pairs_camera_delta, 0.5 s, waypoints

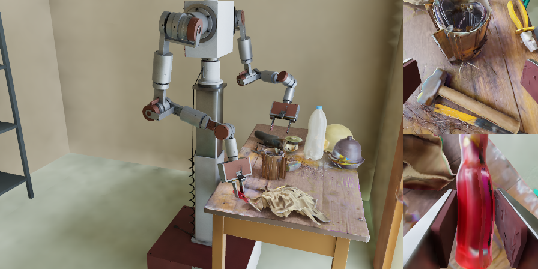R 174 271 1642, 18 98 5, -85 18 -49, 26. L 438 -27 2010, -30 92 -26, -89 -17 43, 84. Base. Camera 884, 0 -94 -34

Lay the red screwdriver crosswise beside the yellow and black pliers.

R: position x=+7 y=-42 z=-12 rotation rx=+0.5 ry=-22.7 rz=-8.7 grip=-26 | L: position x=+0 y=+0 z=+0 rotation rx=+0.1 ry=+0.0 rz=+0.1 | base forward=+0 left=+0 turn_left=+0.0
